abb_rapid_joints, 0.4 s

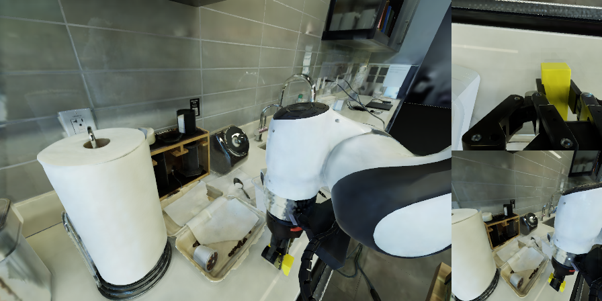R joints 29 -1 7 -143 -5 136 26, 363 257 53, -3 -9 -100, -25 97 -8, 30. Camera 235 512 453, 72 -52 -46, -58 -82 3
MoveAbsJ [29.4,-1.4,7.0,-142.8,-5.1,136.3,25.6], vmax, fine, tool0;
g_MoveTo 29.6;

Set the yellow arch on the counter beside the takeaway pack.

MoveAbsJ [29.4,1.6,6.9,-143.4,-6.1,140.3,26.6], vmax, fine, tool0;
g_MoveTo 0.2;
